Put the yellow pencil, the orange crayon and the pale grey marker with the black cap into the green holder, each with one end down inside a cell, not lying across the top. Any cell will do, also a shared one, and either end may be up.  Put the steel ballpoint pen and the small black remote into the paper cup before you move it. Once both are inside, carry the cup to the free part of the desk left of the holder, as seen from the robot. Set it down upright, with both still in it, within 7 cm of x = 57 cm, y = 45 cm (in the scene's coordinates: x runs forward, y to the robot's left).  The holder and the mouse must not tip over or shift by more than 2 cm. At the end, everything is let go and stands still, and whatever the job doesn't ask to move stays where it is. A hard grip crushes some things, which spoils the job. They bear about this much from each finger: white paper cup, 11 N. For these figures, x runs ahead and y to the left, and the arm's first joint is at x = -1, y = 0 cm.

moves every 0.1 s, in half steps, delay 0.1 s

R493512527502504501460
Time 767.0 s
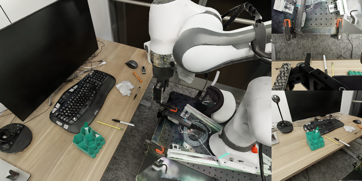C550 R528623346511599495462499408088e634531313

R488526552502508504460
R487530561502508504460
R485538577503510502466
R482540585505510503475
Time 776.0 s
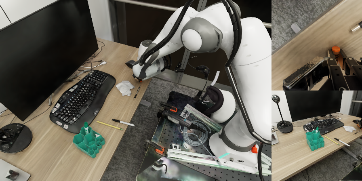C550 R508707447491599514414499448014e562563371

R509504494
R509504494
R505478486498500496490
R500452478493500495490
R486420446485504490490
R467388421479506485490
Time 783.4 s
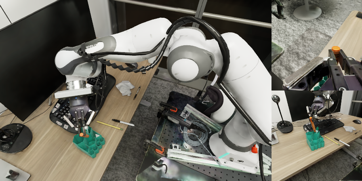C550 R446656319516550415402500481014e542574351

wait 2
R496518502
R490536500
R490556500
R490572500
R490582500
R489584502504498505490
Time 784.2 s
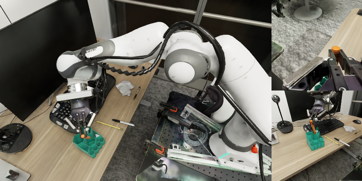C550 R447663319517549415402503482014e540578351

R488584506503498507490
R487582508504498508490
R488574511504498508490
R488568514504496508490
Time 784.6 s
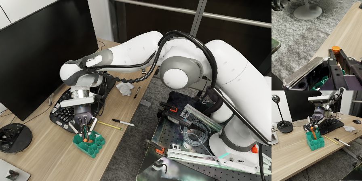C550 R446674319517548414402503482014e538585352

R489548512504496508490
R489534509506496509490
R495520507506496509490
R501514506507496507490
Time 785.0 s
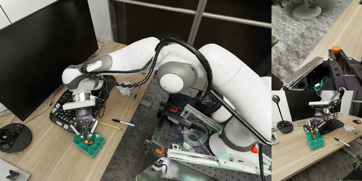C550 R446678320517548414402503482014e537589352

R501512506507496507517
R501512506505496506517
R501512506505496506517
R501512506505496506508
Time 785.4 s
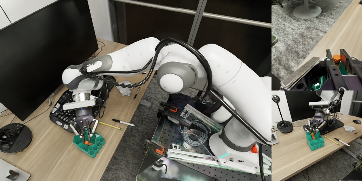C550 R446678320517548414402502482031e537589352

R501512506505496506500
R502512504505496506500
R503510502505498503500
R503506499
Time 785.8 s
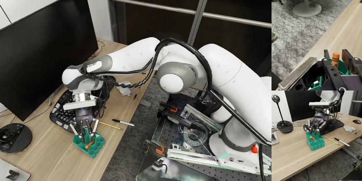C550 R445680321517550415402500481030e537589352

R504502498
R506500499
R506498499
R504472512504498501500
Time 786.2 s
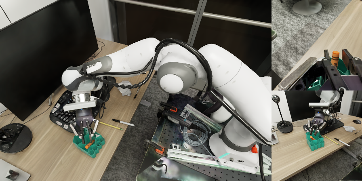C550 R446681321517551416402500481030e537588352

R501448523509496501500
R500436534521488505500
R504434539531482507500
R508442542539476507500
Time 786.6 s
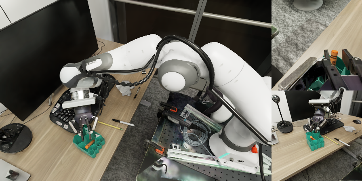C550 R445675325518558421403498476030e538584351

R510452538543474508500
R512464542542470510500
R512474550542470512500
R512486560539468515500
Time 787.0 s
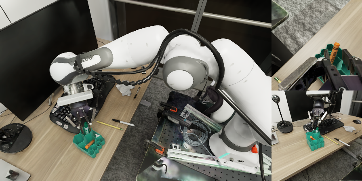C550 R445669331524574437407499464030e539577346

R515494566537466516500
R517504573532464517500
R521512575529462518500
R523522579523456516500
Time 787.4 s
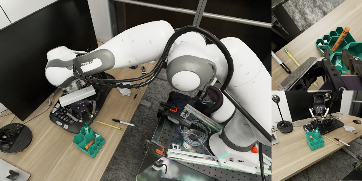C550 R446668343526588460416500446030e540572343

R526528582518452513500
R531536582508450506500
R531542582502450501500
R521534558498464499500
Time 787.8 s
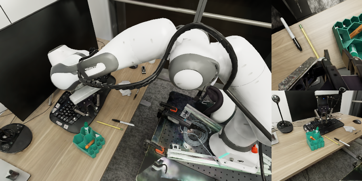C550 R450672354529592473430501429030e541570342

R522544552495464494500
R523552550491460489500
R515542537492470490500
R514548532492470487500
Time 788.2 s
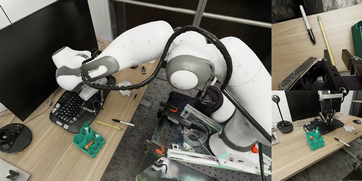C550 R455677362535591478446501416030e540574344

R516548526490470486500
R518546523490470486500
R510536514492480490500
R509532508492484490500
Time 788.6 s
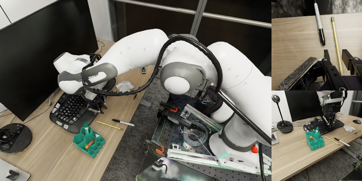C550 R459683366543588481459501409030e537580346

R508526506494486491500
R508524503495486489500
R507522500496486492500
R507522497496488492500
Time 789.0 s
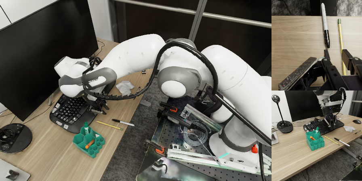C550 R461687368548586483467500406030e536584346

R505522496496488492500
R505520496496490492500
R505520496496490492500
R502516497497494493500
